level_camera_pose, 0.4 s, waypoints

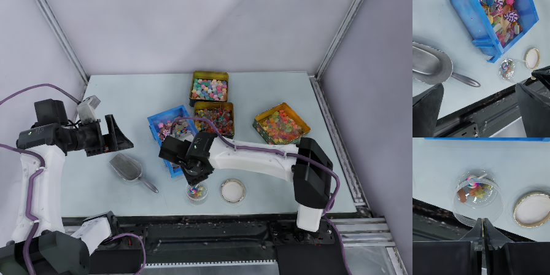R -27 739 300, -11 95 30, 89 -4 46, 1. L -262 634 367, 48 67 56, 85 -50 -13, 84. Camera 859, 0 85 53, 100 -1 0
R493685325489595530589496546001 L435659342548567556585450487084

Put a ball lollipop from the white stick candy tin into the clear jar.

R492683324483592534589500546000 L435659342548567556585449487084
